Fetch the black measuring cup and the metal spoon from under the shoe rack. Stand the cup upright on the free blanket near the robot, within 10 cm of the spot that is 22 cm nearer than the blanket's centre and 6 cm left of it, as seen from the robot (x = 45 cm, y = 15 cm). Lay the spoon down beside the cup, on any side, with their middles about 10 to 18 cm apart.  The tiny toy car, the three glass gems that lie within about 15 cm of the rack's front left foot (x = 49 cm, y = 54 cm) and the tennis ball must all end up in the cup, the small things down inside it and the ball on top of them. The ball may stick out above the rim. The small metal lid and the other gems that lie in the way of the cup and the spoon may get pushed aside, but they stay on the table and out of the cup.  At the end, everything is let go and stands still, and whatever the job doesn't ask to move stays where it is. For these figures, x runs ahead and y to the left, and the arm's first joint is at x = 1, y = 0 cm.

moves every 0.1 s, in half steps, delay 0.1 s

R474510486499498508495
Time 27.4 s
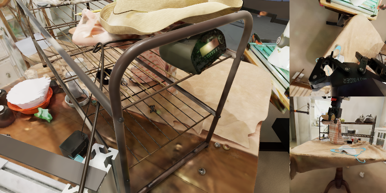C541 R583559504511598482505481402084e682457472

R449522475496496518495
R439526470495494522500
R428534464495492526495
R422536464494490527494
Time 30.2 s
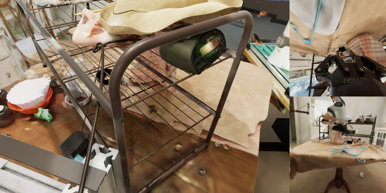C541 R520586470443572460543484411043e642468467

R401526471498492532500
R420522479497492526500
R416526479497492526495
R410524476496492530495
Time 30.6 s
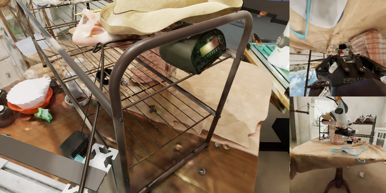C541 R510590465436564458547489412037e634474467

R401526469494492533500
R420520477497492526500
R418526477497492524496
R413524474497494524500
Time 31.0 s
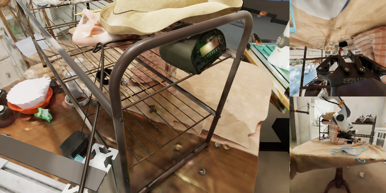C541 R501594460431555454551492414033e627480467

R405524469496494528500
R400530465497494526500
R398536462497494524500
R402534465497494520500
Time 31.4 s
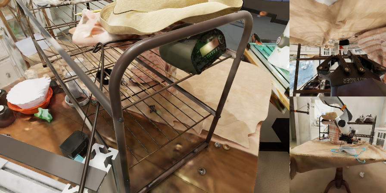C541 R491598455427548451554496416029e620488467

R406532465498496516500
R414528466500498514500
R423524470501500510500
R433520473501500508500
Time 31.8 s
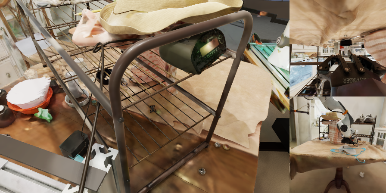C541 R480603450426543449556497417029e613498466

R444514481501500506500
R451512488
R457510490
R461508493
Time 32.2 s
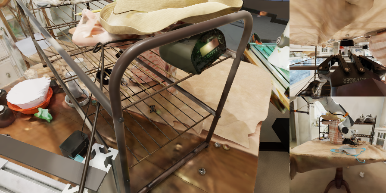C541 R475606446425541447557499418029e610504465

R465508493
R465508491
R467508492
R469508492
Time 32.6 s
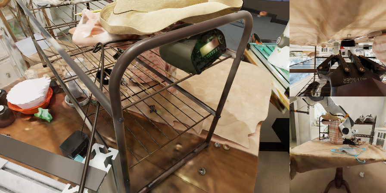C541 R472607444425540448557499418029e608508464

R474506497
R478504499
R482502502
R484500502
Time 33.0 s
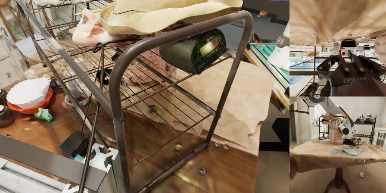C541 R470608443425540448557499418029e607510464

R486500502
R488500502
R490500501
R492502499
